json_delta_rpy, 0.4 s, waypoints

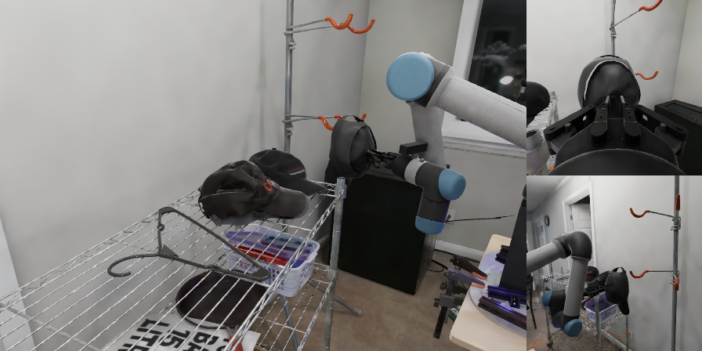R 488 91 69, 94 -35 5, -35 -94 0, 19. Camera 38 1210 406, 60 -72 -34, -77 -64 0

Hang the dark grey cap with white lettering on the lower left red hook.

{"arm": {"position": {"x": -1.7, "y": -2.9, "z": -4.1}, "rotation": {"roll": -0.1, "pitch": -0.2, "yaw": -0.2}, "grip": 0.00}}
